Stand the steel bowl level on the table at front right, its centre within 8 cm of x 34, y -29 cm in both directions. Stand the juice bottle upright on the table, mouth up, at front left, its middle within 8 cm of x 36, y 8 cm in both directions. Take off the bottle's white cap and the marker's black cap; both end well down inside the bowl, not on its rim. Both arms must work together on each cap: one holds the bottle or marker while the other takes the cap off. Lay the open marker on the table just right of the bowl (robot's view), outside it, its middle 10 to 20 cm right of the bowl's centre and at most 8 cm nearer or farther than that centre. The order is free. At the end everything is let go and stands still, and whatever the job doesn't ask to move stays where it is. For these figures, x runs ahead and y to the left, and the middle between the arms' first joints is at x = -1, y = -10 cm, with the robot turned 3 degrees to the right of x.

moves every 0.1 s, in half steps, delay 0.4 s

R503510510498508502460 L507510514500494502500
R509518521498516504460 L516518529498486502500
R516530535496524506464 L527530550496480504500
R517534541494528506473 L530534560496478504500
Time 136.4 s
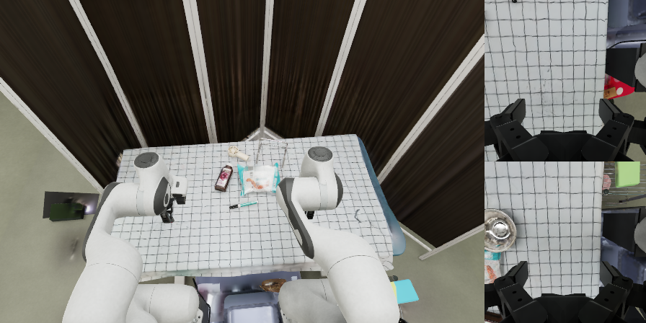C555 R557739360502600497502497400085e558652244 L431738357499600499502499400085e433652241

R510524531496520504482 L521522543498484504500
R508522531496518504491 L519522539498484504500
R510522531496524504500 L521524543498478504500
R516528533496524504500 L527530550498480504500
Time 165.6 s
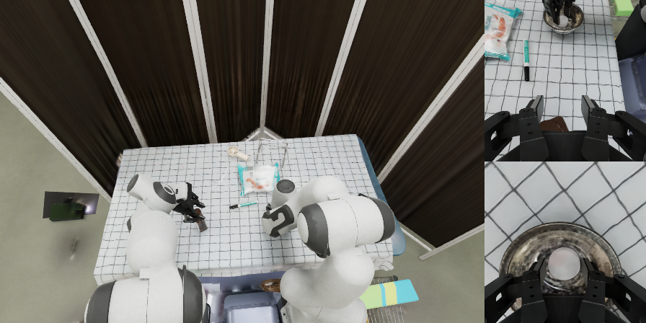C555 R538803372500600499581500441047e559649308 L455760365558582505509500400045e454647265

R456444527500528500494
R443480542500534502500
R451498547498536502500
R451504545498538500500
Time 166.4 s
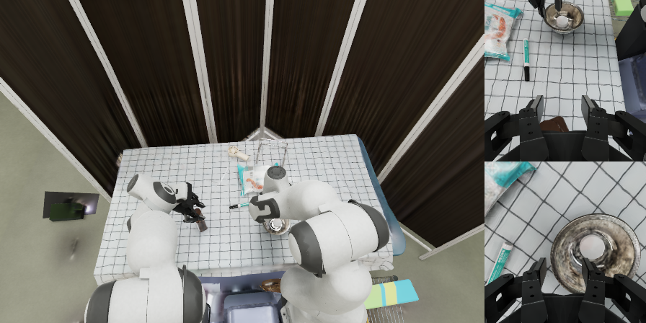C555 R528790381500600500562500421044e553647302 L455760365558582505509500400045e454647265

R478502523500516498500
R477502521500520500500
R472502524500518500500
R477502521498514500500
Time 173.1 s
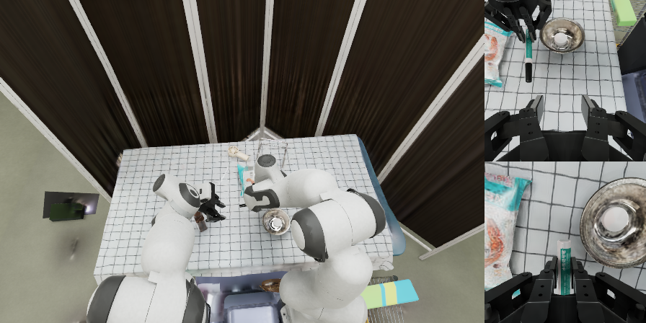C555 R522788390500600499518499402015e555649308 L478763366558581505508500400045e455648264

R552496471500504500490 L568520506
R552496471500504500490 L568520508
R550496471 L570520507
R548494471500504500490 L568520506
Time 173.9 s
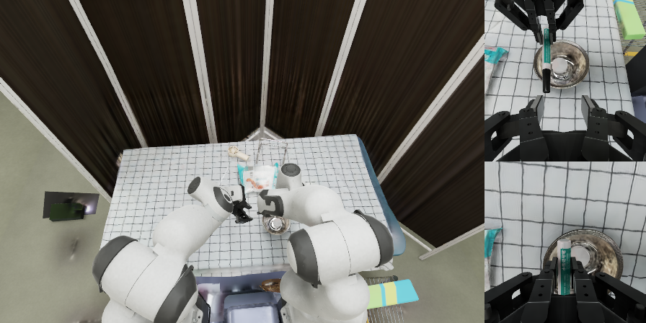C555 R543786379500600500512500401015e551645293 L507771368558581504508500400045e450646278

R515498491 L518506503
R513498491 L516506501
R515498491 L520508499
R510498493500502500490 L518506501
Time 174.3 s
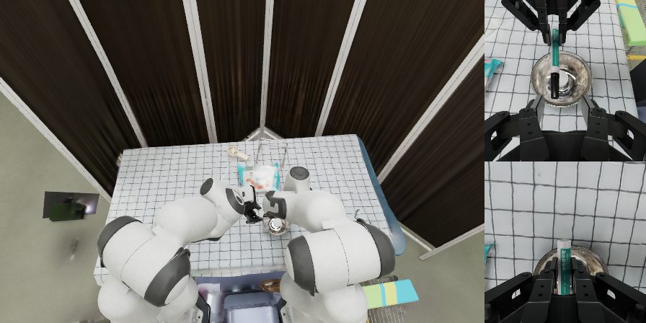C555 R550785375500600500511500401015e550645289 L516773369558581505509500400045e447646288

R509498493 L514506503
R510498493 L514504503
R510496493 L514506501
R508498495 L510506499
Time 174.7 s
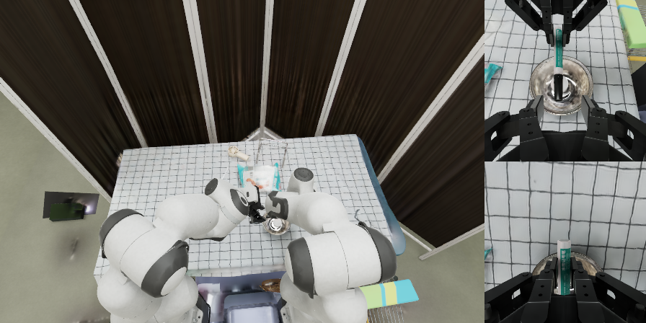C555 R552785374500600500510500400015e550645287 L520775369558581505509500400045e445647293

R504498496 L506504500
hold
hold
hold
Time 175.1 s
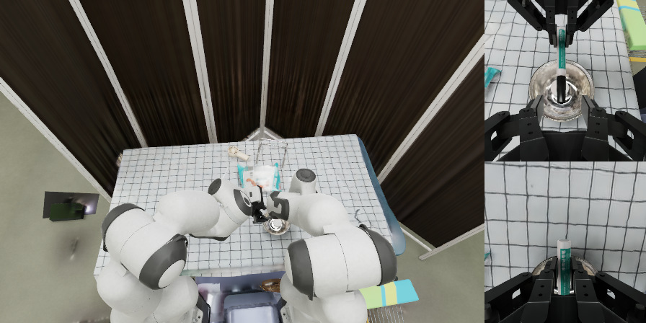C555 R554785373500600500509500400015e550645286 L523775370558581505509500400045e444647296

hold
L510518501
L520530501
L524536504
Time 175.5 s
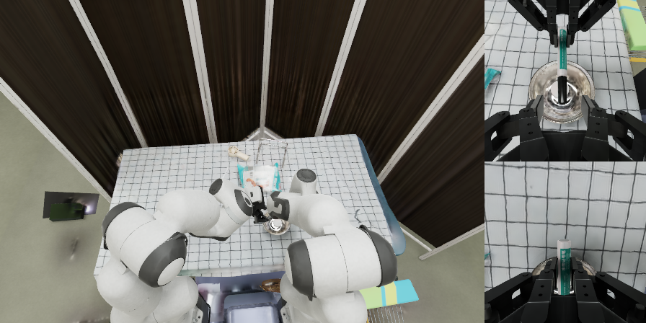C555 R554785372500600500509500400015e550645286 L523775370558581505509500400045e444648298

L512518507
L508510505
L510510503
L514516501
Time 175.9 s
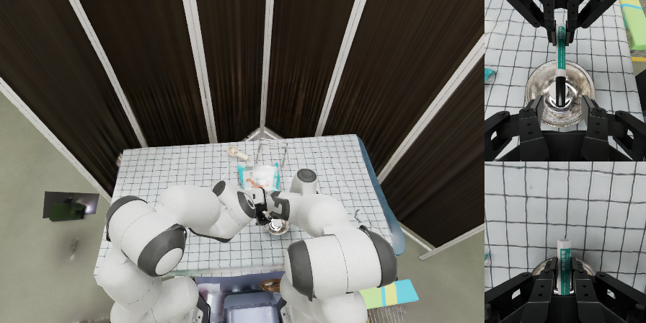C555 R554784372499600500509500400015e550645286 L526780369558582505509499400045e443650303

L510516505
L508512505
L508510503
L510512503
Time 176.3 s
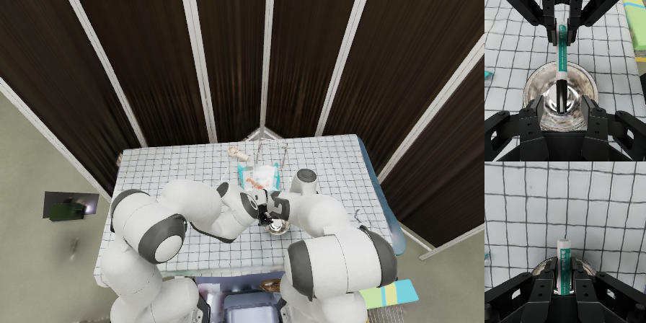C555 R554784372499600500509500400015e550645285 L528783370558582505509500400045e442652310

L506508504
L502504504500500502460
L500498502500500502460
L500498500500500500460
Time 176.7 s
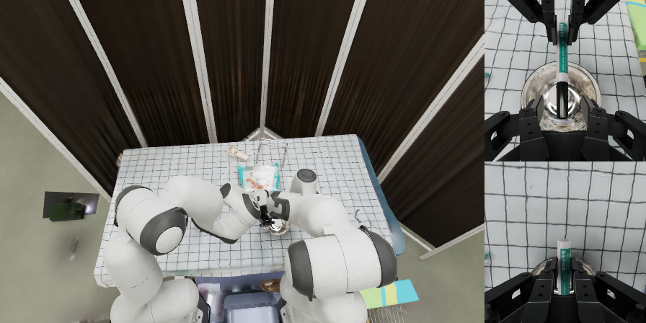C555 R554784372499600500509500400015e550645285 L530785370558582505509500400045e441655315

L500498498500500500466
L498500500500500500475
L500498500502500500484
L500498502502500500485
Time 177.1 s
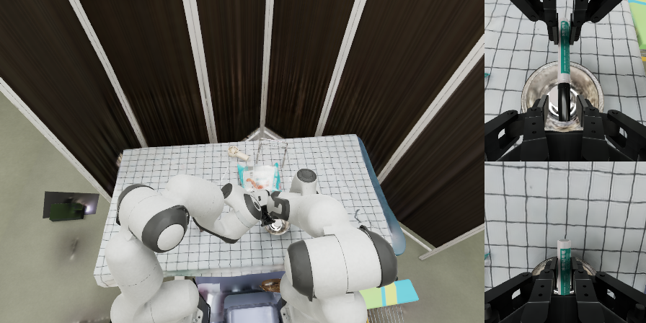C555 R554784372499600500509500400015e550645285 L531786370557582505509500400029e442655316

L500498502500500500485
L500500500500500500485
hold
hold
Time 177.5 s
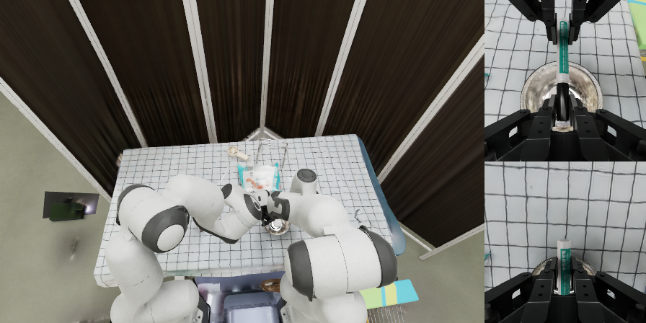C555 R554784372499600500509500400015e550645285 L530786370557582505509500400015e442655316

R508502501
R516502501
R528502502
R536502504
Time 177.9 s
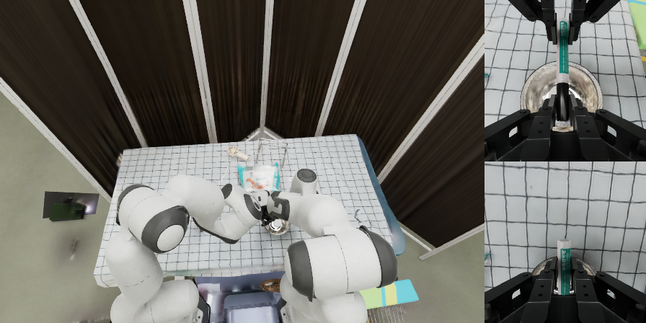C555 R554784372499600500509500400015e550645285 L530786370557582505509500400015e442655316

R526502504
R516500503
R514500501
R518500501
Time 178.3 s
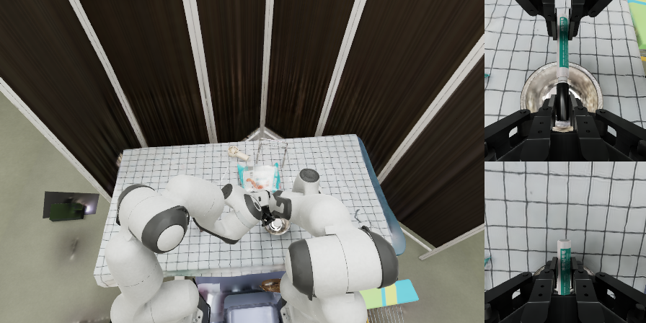C555 R558784372499600500509500400015e550645286 L531786370557582505509500400015e442655316

R518502501
R516502503
R518502503
R514502501
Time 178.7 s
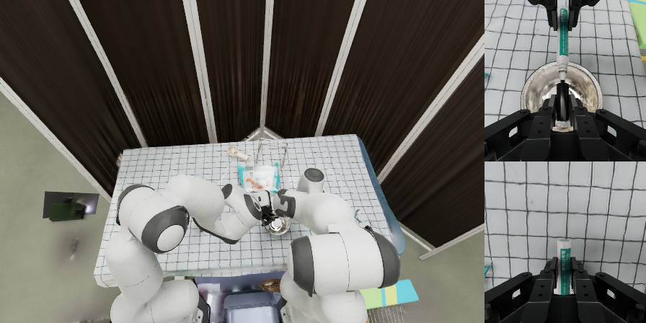C555 R561784373499600500509500400015e551644286 L531786370557582505509500400015e442655316

R506500504 L502500496
R500498504 L502500496
R500498506
R500498504
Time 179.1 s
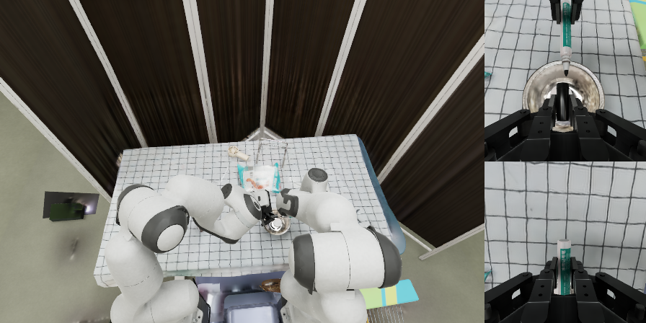C555 R564785373499600499509499400015e552644287 L530786371557582506509500400015e442655316

R500498504
hold
hold
hold
hold
